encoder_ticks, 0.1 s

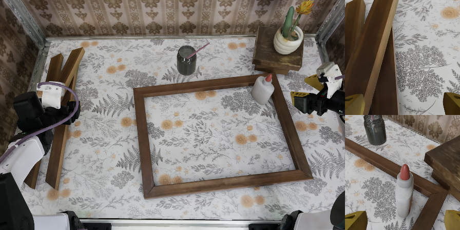R joints -28 90 65 -29 -58 -50, 390 -355 195, 67 59 -44, 66 -75 1, 62. L joints 16 85 40 7 13 15, 398 379 102, 80 0 -60, -6 -99 -8, 63. Camera -5 -5 855, 43 3 -90, 1 -100 -3
1727,3074,2790,1721,1386,1476,62,2232,3015,2509,2129,2191,2224,63

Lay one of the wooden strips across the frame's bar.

1727,3074,2790,1721,1386,1476,62,2320,3056,2732,1741,2289,2397,62
